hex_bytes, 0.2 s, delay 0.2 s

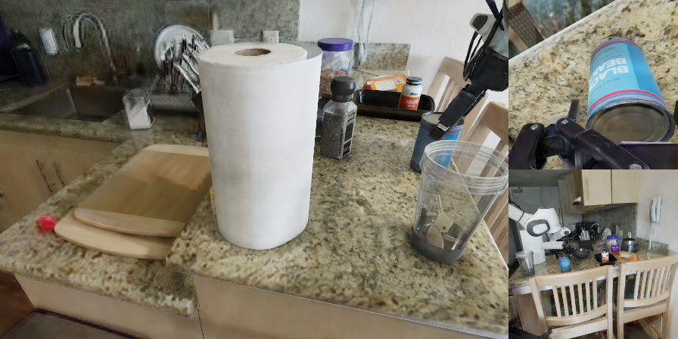R 368 279 583, -24 94 24, -69 1 -72, 89. Camera 369, -1 53 85, 100 3 0

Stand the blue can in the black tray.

8037FC800800800800001
